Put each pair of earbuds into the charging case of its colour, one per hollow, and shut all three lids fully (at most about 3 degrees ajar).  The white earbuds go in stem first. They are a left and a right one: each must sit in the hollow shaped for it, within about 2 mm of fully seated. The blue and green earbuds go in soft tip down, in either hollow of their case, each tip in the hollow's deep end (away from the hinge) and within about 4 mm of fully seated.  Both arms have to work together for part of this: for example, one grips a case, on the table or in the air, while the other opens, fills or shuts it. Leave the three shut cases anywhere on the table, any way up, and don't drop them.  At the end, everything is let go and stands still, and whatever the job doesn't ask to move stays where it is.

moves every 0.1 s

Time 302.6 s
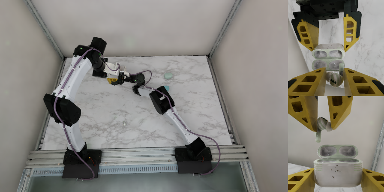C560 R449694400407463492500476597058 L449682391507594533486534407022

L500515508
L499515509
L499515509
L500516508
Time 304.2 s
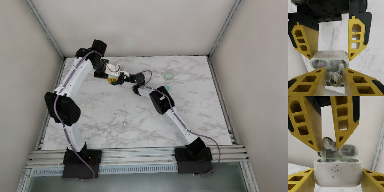C560 R449694400407463492500476597058 L449688394509594534486535407022

L500509502
L500508501
L500505500
L499502500
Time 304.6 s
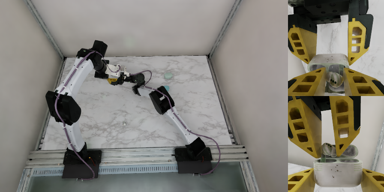C560 R449695400407464492500477597058 L450690394509594533486534407022

L498501500
L498501500
L498501500
L498501500
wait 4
L499501500500500501514
L499501500500500501507
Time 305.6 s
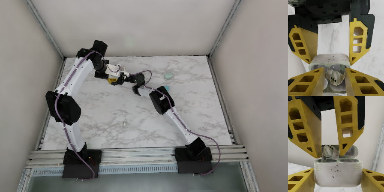C560 R449695400407464491500477597058 L450690394509594533486534407029

hold
L499502497
L499501498
L499501498
L499501498
L499501498
L499501498
L498491495
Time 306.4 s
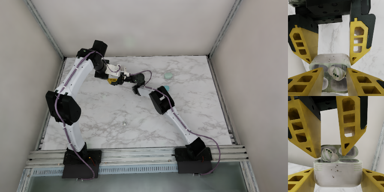C560 R449695400407464491500477597058 L450690394509594533486534407029

L497481492
L497467489
L497454486
L499457489
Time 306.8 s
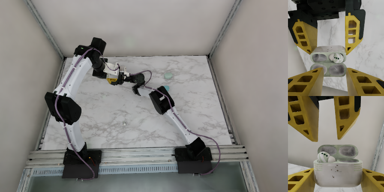C560 R449694400407463492500476597058 L448683392507595532486533407029

L511470480499505500500
L522485470496509501500
L526489469495511501500
L532493467496513501500
